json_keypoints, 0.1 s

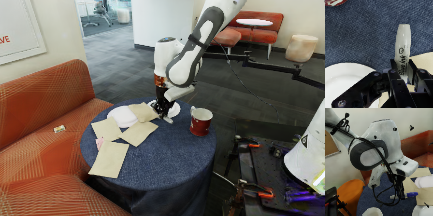R 519 -202 61, 1 -2 -100, 60 80 -1, 21. Camera 374 494 579, 18 -81 -56, -97 -22 2
{"arm": {"points": [517.4, -199.3, 180.9, 507.0, -218.1, 61.1, 531.1, -185.6, 60.7]}}

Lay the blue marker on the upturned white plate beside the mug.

{"arm": {"points": [527.3, -234.2, 191.5, 521.8, -242.8, 71.5, 531.9, -225.5, 71.5]}}
